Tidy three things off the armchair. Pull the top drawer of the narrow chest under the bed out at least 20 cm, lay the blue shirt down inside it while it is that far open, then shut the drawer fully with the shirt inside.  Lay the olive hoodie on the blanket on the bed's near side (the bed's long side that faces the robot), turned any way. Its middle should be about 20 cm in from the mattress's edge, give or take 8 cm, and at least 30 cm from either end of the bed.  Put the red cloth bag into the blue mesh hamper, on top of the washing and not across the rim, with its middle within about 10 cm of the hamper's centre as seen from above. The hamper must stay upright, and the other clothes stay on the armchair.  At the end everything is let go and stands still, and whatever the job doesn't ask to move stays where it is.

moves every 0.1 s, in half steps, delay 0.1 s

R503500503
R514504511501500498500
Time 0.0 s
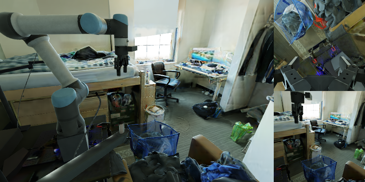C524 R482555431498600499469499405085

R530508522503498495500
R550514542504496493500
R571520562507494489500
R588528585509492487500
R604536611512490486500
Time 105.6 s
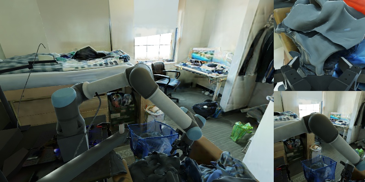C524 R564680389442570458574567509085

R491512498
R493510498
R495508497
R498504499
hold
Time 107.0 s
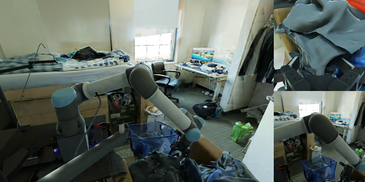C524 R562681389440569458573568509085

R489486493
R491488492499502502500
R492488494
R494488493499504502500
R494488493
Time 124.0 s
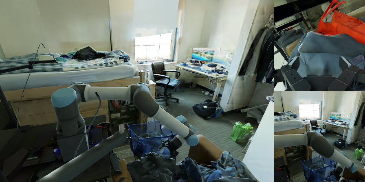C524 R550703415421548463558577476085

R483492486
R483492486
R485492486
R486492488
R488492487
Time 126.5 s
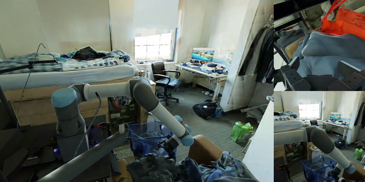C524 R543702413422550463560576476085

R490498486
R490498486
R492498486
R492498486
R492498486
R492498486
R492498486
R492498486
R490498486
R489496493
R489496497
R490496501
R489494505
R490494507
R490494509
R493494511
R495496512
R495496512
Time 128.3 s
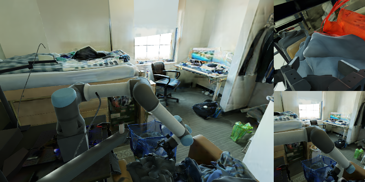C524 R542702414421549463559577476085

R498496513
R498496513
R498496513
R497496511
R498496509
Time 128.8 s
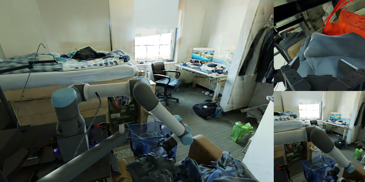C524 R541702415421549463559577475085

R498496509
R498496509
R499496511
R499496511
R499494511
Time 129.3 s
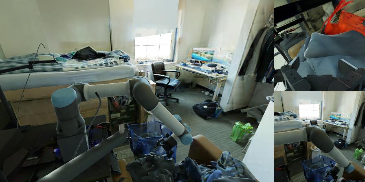C524 R541702416421548463559577475085

R500494513
R502494512
R501494510
R502496508
R502496506
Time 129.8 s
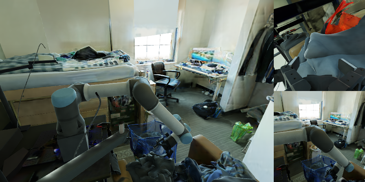C524 R541702417421548463559577475085

R501496504
R501496504
R501496504
R501496502
hold
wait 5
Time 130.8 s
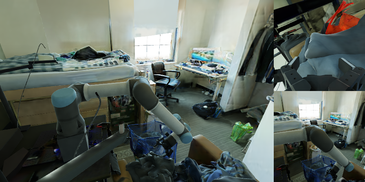C524 R541701418421548463559577476085

hold
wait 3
R497500503
R492498509
R489496512
R487496512
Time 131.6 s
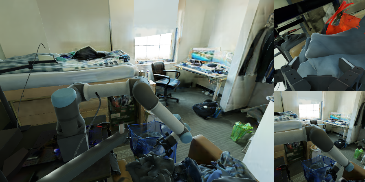C524 R540701418421548463559577476085

R488496514
R488496514
R487496512
R489496512
R489496512
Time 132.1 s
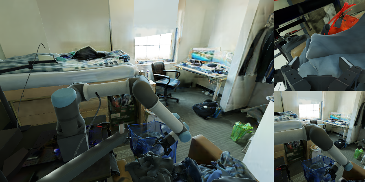C524 R539700420421548463559577476085

R491496511
R492498509
R492498509
R494498508
R494498508
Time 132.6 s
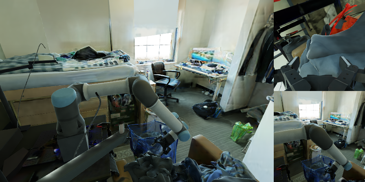C524 R537700421421548463559577476085

R494498508
R494498508
R494498508
R494498508
R494498508
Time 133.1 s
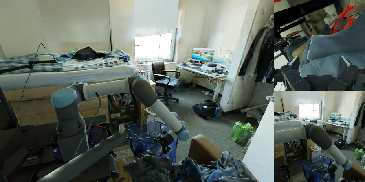C524 R536699422421548463559577476085

R494498508
R494498508
R493498506
R495498506
R497498505
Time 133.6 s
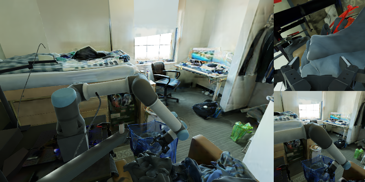C524 R535699423421548463559577476085

hold
hold
hold
hold
hold
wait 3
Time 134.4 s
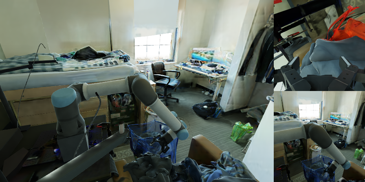C524 R535699423421548463559577476085

hold
hold
hold
hold
hold
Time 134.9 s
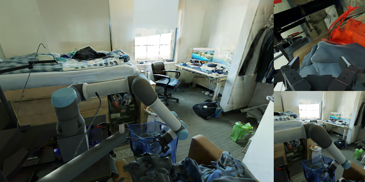C524 R535699423421548463559577476085

hold
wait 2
R508490498
R515482495502498499500
R522472496503496497500
R527466494505494496500
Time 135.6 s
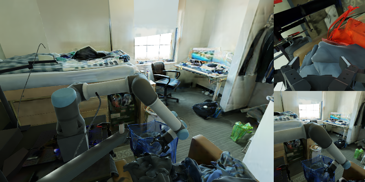C524 R535699423421548463559577476085

R529462493505494496500
R531462493507494496500
R529462491508494498500
R529462491506496498500
R528462488506496498500
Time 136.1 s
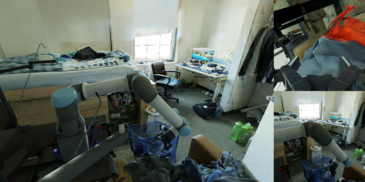C524 R540693423423551462561577480085

R526462484505496496500
R528462481505494496500
R527462479505494496500
R527464477505494496500
R526464476505494496500
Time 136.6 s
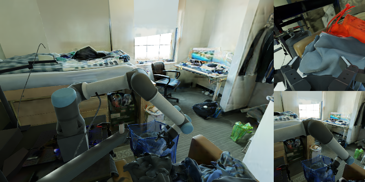C524 R544688421424553461562576483085

R526464476505494496500
R524466476506496498500
R521468473506496498500
R519470467506496498500
R518472463506496498500
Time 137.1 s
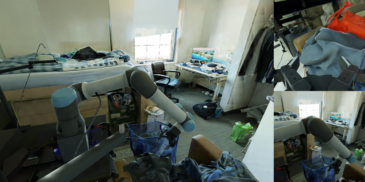C524 R548682418427555461564576488085

R517474459506496498500
R515474460
R515474458503496497500
R515474458
R515474460503496497500
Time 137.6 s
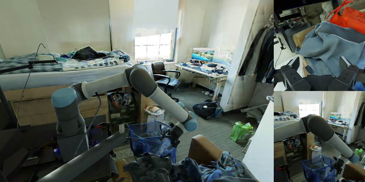C524 R550678412428557461565576491085

R515476458
R515478458504496499500
R512478457
R512478457504496499500
R512478455506496498500
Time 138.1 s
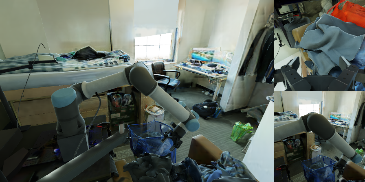C524 R553674406429559460566575493085

R514478454505496496500
R514478454505496496500
R512480457
R510490455
R505502455
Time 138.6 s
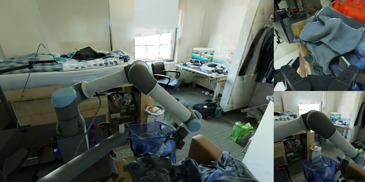C524 R555671400431561460567574496085

R503512455
R501518454
R499522454
R496526453502498499500
R495530454
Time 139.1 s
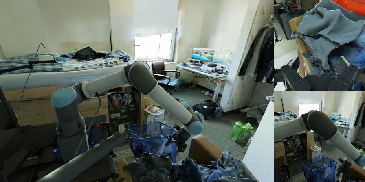C524 R556671394432561460568573497085

R494530458
R489534462
R483536463
R477540465
R475542466
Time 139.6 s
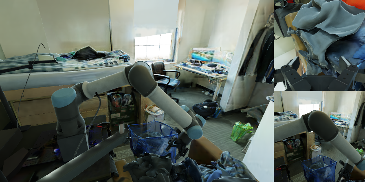C524 R556674388433562460568573498085

R468536470
R461532474
R465526481
R464520490
R465512496
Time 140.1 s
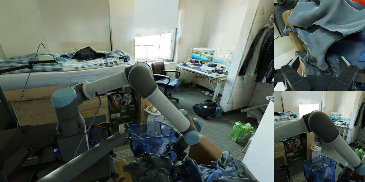C524 R552678384432562460568573498085

R469508501
R472504504
R475504507
R476502511
R479502513
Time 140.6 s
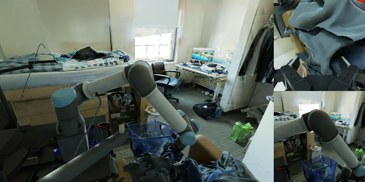C524 R547679384432562460568574498085

R481502514
R481502514
R483502513
R484502511
R484502511
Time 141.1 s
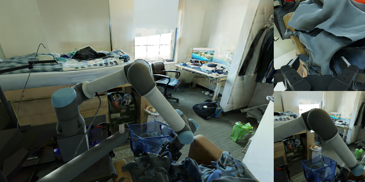C524 R545679386432562460568573498085

R486502510
R488502510
R490502509
R490502509
R490502507
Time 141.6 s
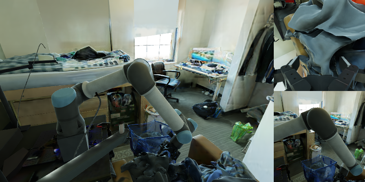C524 R543679387432562460568574498085

R490502507
R492502507
R492502507
R492502507
R492502507
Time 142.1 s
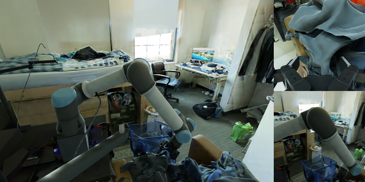C524 R542679388432562460568574498085

R492500507
R492500509
R490502509
R492502507
R493502506
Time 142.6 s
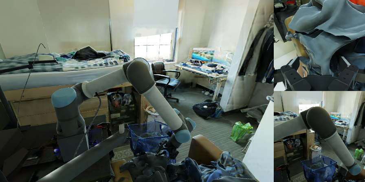C524 R541679388432562460568574498085

R495502504
R497502503
hold
hold
hold
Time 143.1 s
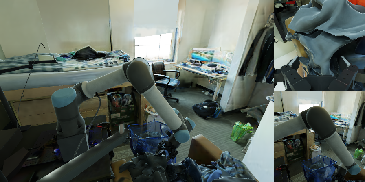C524 R541680389432562460568573498085

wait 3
R493500506
R488500510
R485500513
R482500516
R482500516
R482500518
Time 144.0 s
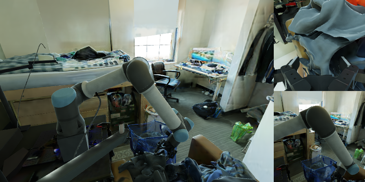C524 R539680390432562460568574498085

R484500515
R484500515
R483500513
R483500513
R483502511
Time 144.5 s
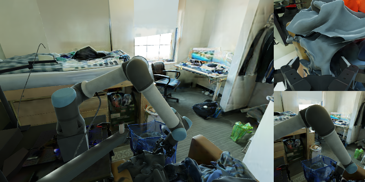C524 R537680392433562460568573498085

R483502511
R482502510
R482502510
R481502508
R483502507
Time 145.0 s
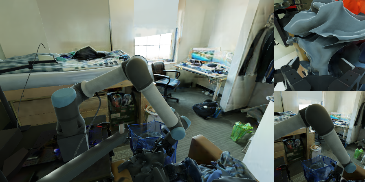C524 R536680394433562460569573498085

R487502506
R488500508
R490500507
R490500507
R492500507
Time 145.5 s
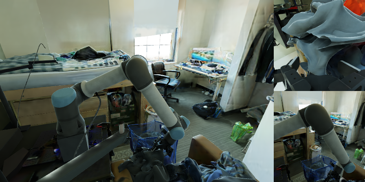C524 R534680395432562460568573498085

R492500507
R489500505
R489500505
R489500505
R489500505
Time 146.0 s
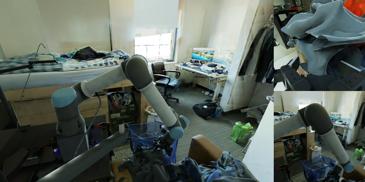C524 R534680396433562460568573498085

R490500503
R490502503
R492502502
R492502502
R492502502
R492502500
R492502500
R492502500
R492502500
R492502500
R492502500
R492502500
R488502508
R486502515
R483502520
R482502524
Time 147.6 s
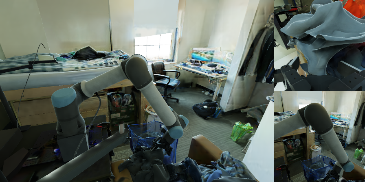C524 R533680397433562460569573498085

R480502525
R480502523
R479502521
R479502521
R478502519
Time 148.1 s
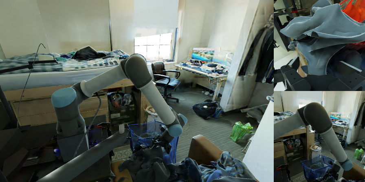C524 R533680400433563460569572498085

R478504517
R478504517
R477504515
R477504513502502506500
R476504511502502506500
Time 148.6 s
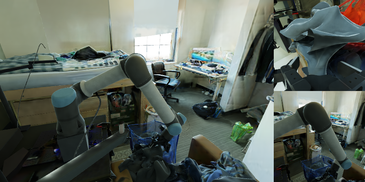C524 R532679402434563460570572498085

R476504511502502506500
R476504511500500506500
R476504509500500506500
R476506509500500506500
R476506509500500506500
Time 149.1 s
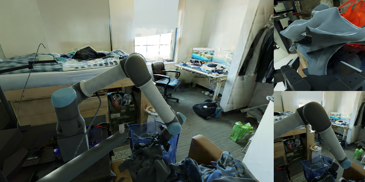C524 R532679404434563460570572498085

R476506509500500506500
R476506509502500508500
R474506510502500508500
R474506510502502508500
R474504510500502508500
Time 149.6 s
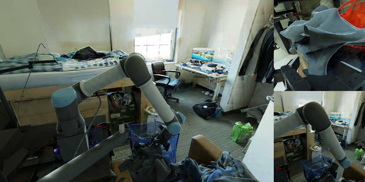C524 R532679405434563460570572498085

R473504508500502506500
R473504506500500506500
R475504505500500506500
R474506504500500508500
R475506501500500508500
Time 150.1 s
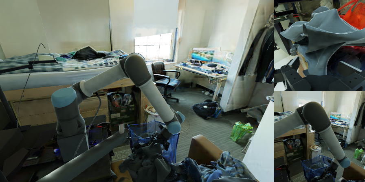C524 R531679406434564460570571498085

R475506501500500508500
R475506501500500508500
R475506501500500508500
R475506501500500508500
R475506501500500508500
R475506501500500508500
R475506499502502508500
R475506499502502508500
R477508499502502508500
R487508504500500506500
R497508509500500506500
R501508510500500506500
R508510514500500508500
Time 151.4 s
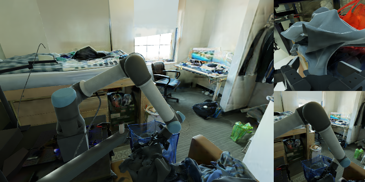C524 R532679407434563460569572498085

R515512516498500509500
R518512518498500507500
R520514517495502510500
R520516517493502512500
R517518516492502515500
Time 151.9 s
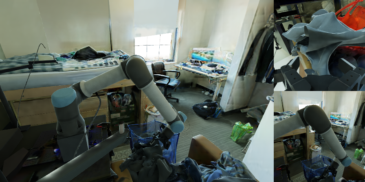C524 R535680409432561460567574497085

R515518514490502515500
R514518512490502515500
R514516511491500513500
R511516509491500513500
R511516509493500512500
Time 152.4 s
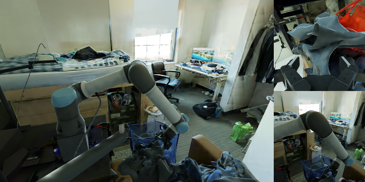C524 R537681411427554458562578493085

R511514507493500511500
R509514508493500511500
R508512506494500508500
R506512505494500508500
R506512505496500507500
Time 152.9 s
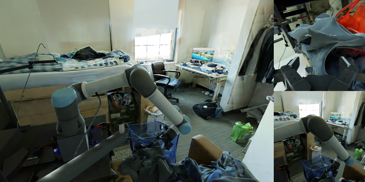C524 R539682413425549456558581490085

R505512503496500507500
R505512503496500507500
R503512503495500506500
R503510503495500506500
R503510503497500505500
